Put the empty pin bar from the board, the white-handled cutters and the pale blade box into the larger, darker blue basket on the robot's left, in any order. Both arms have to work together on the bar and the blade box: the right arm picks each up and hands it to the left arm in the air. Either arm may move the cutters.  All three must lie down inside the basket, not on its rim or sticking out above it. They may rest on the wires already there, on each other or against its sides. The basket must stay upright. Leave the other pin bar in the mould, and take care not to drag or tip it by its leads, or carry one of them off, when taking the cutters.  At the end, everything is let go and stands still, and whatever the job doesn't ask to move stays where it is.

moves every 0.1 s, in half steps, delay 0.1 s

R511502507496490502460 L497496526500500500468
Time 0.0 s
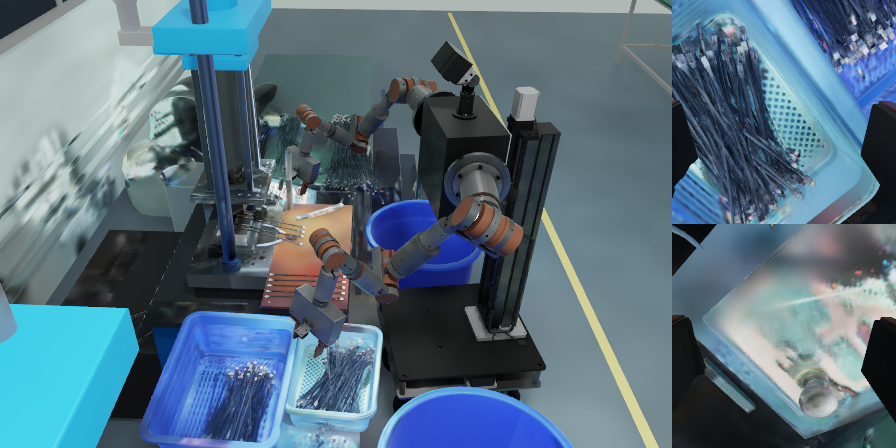C534 R459801751475597497428483567072e524774797 L479787528475597498430484569072e534772568

R527506513490482499460 L496498556500500498468
R536508522488478499469 L491494590502502498487
R536508522486478501484 L489492611
R538510524488478499494 L486490623e521512516
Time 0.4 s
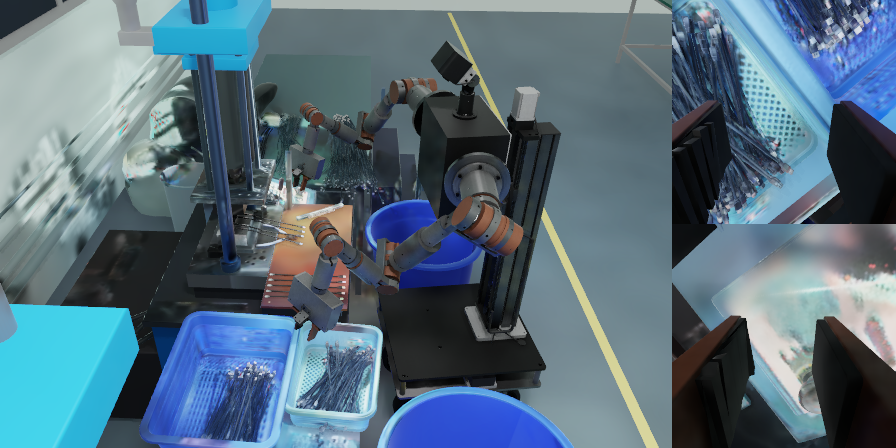C534 R463801754475596487419487558024e531774803 L477784541474597498430483569041e535771575

R536508524488478499500 L488490625
R536508522486478499500 L488492623
R538510522486478499500e556490542 L488492625498504500500
R540512524488478499500e557490538 L484492625496508504500
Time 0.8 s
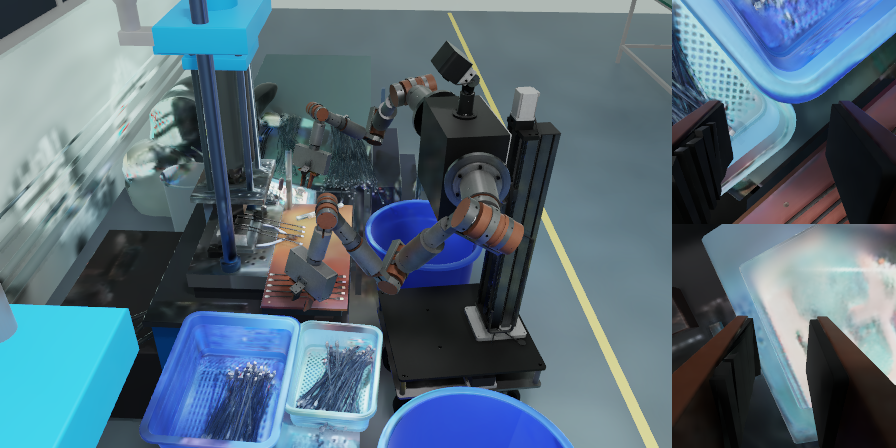C534 R469802758478594474410491543021e542773812 L473781567474596498429482569040e538772577

R542512526488478499500 L482494625495512506500e490498497
R542514526486478499500 L480498623493516509483e490496497
R544518526488478499500 L476500620489520513483
R546524527488480501500 L474504620488524517494
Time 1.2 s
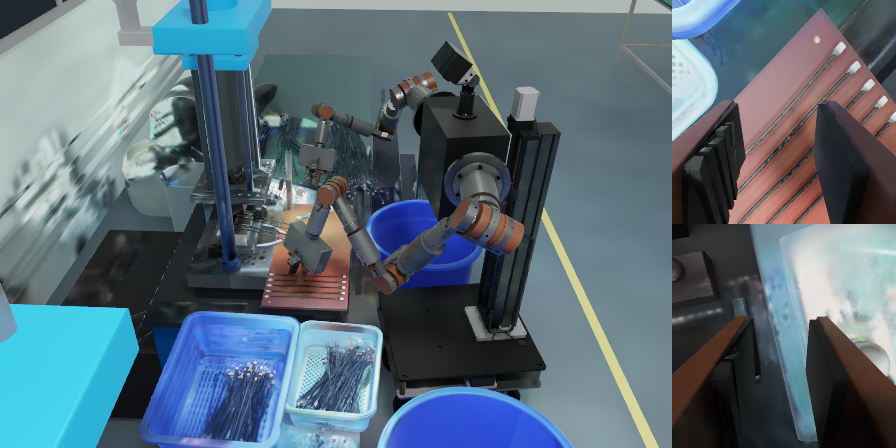C534 R477804763483591462404493527021e553771817 L468780594467594497437481575027e536771577

R547530529488480499500 L470506622488528521500e488492503
R547538529490484497500 L468510619483532524500e480490494
R542540524492488499500 L464512615481534526500
R531536513494494499500 L464512615481534528500
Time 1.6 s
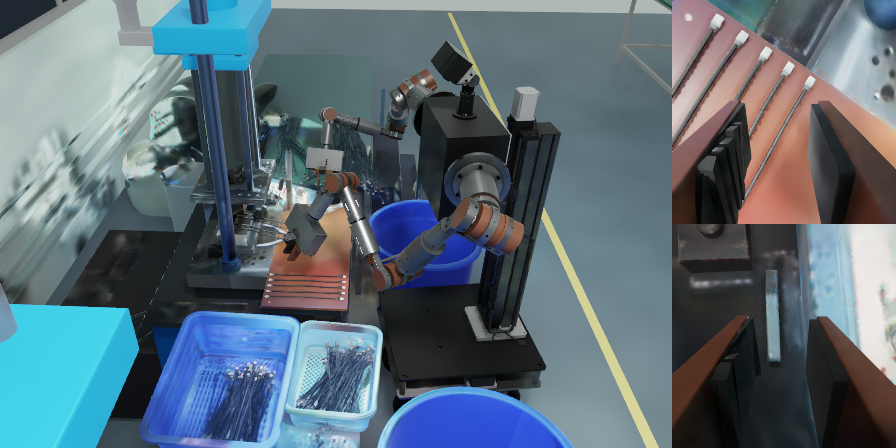C534 R485810769489588453401494513021e563772819 L461781620450587497459479589024e533769579

R518532506 L464512615481534528500e468474499
R508530499 L461520605483530524500e462468500
R505530494498498498500 L457524588486524521500
R503530492 L456534574491512511500
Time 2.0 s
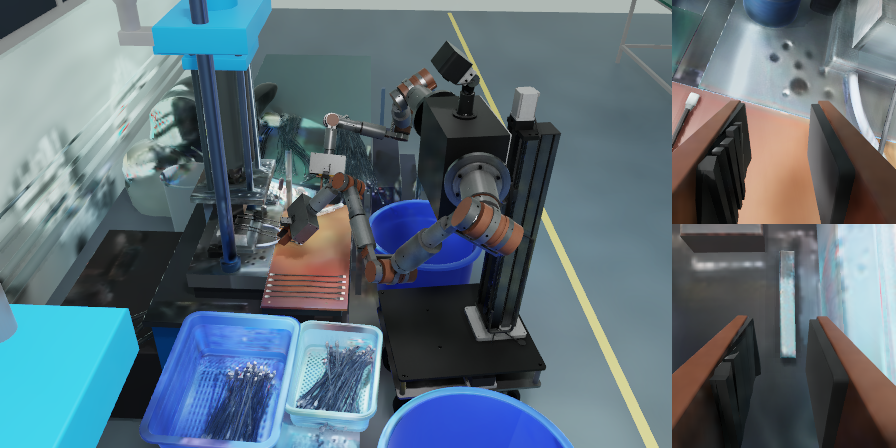C534 R488816770490587452401495511021e568773818 L452784644433574502485485598024e528764580

R501528492 L456540562496504504500
R501528492 L463536547
R501528492 L469528531
R502516496 L482514514
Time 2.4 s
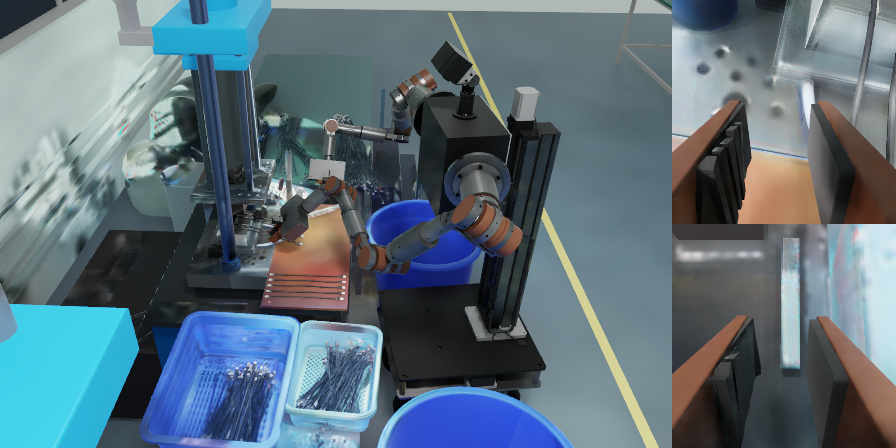C534 R487823768490587451401495510021e569774816 L443791657430572503490487599024e524757584

R504504498 L494502501
hold
L500504498
L502504496
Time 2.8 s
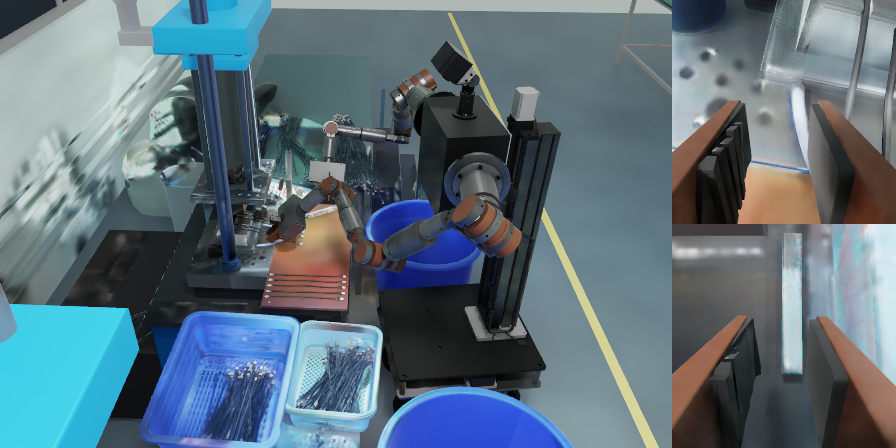C534 R487824768491587451401495510021e569775816 L442792658430572502490487599024e521753585

L502504496
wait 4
R494512499 L487508505500502498500
R490522499500502500500 L475516510500504498500
R492522499 L465516511498506500500
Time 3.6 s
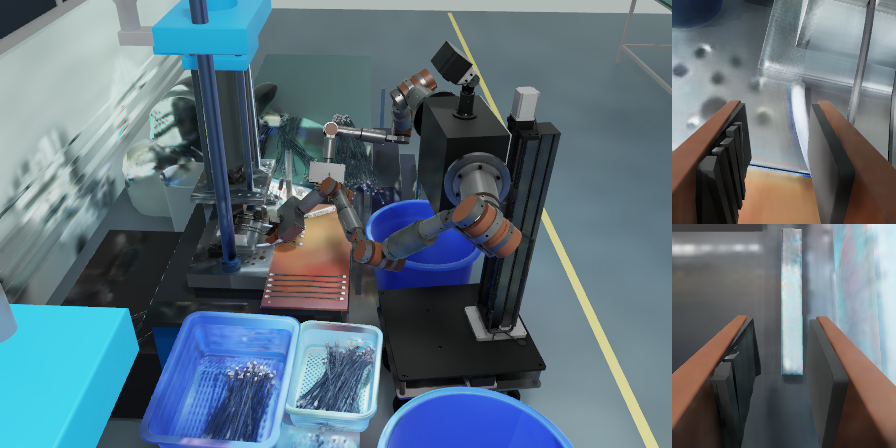C534 R487825768491587451401495511021e569775815 L440794658431572503491487599024e520752585

R494520499 L463520510498506500500
R496516500 L471516507
R498512500500502500500 L480514504500502502500
R498510500 L488514503
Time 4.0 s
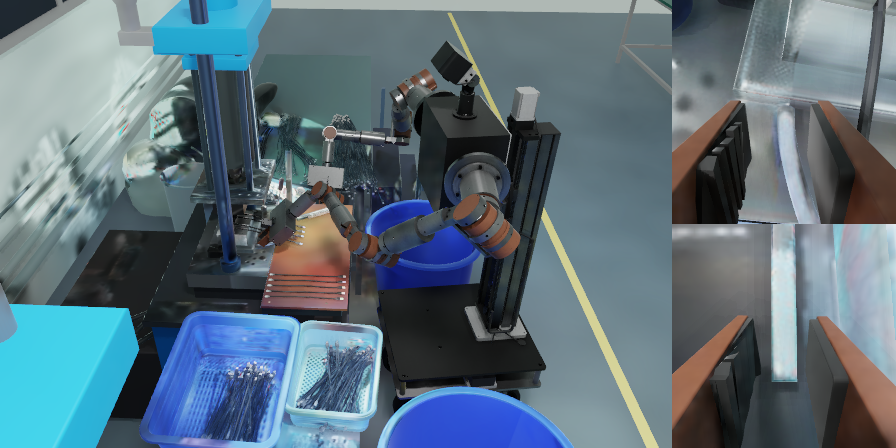C534 R486829768490587451401495512021e569776814 L434798660431573505494488599024e517747586

R500510500 L494516501
R500510500 L496516500
R500510500 L496516500
R500506500500500500491 L500508500500500500491
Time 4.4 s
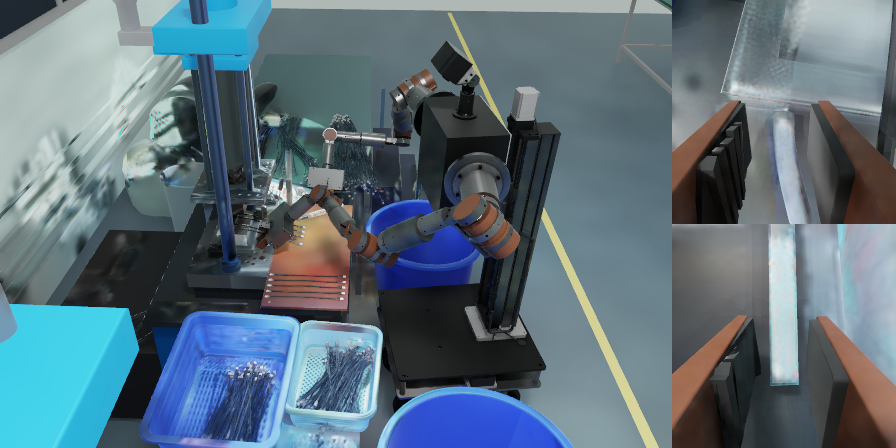C534 R486831768490587451401495512021e569776813 L432801661431572505495488599024e517745587

R500502500500500500491 L500500500500500500491
R500500500500500500488 L500500500500500500487
R500498500500500500489 L500500500500500500488
R500500500500500500490 L500500500500500500491
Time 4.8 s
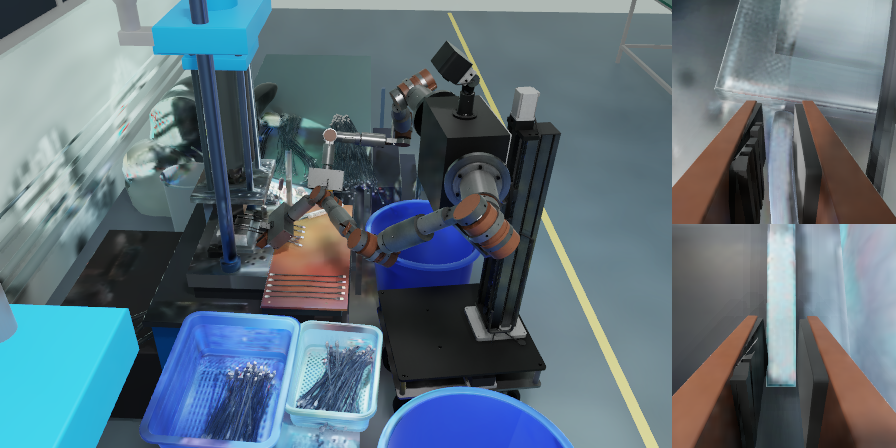C534 R486832768490587451401495512013e569776813 L432801661431572506495487599011e516745587

R500500500500500500494 L500500500500500500495
R500500500500500500494 L500500500500500500495
R500500500500500500494 L500502500500500500495
hold
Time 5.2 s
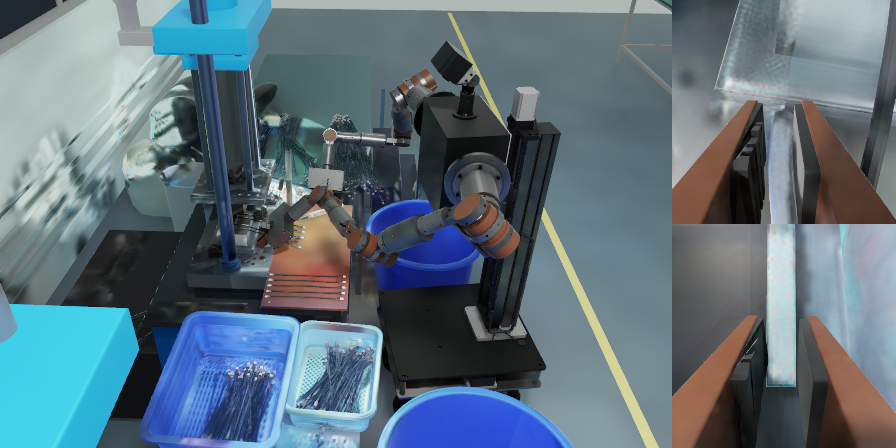C534 R486832768490587451401495512013e569776813 L432801661431572506495488599011e516745587

hold
hold
R500490500 L500490500501500510490
R502480500 L498482500504500520490
R502476502 L498486500504500519490
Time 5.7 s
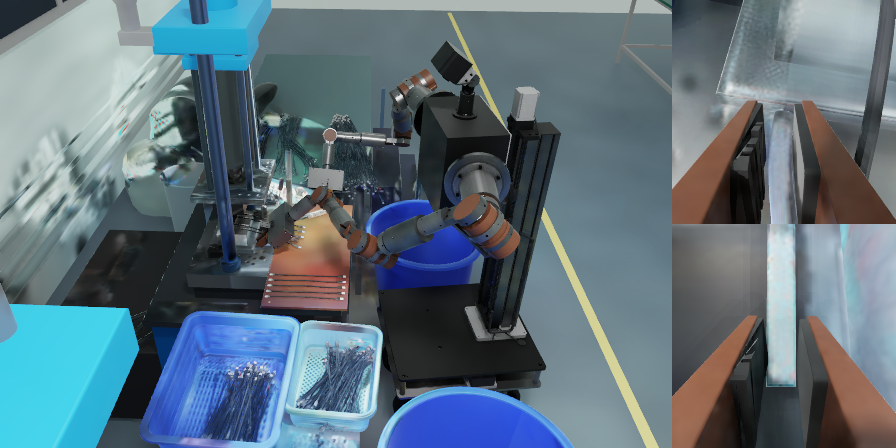C534 R486831768490587451401495512013e569776813 L432800661427569506495486599011e517746586

R502476502 L496490502505498515490e526538499
R502476500 L482494502501498508490e521518514
R502476498500498500490 L474504501
R500470496500494500490 L477498488500494500490
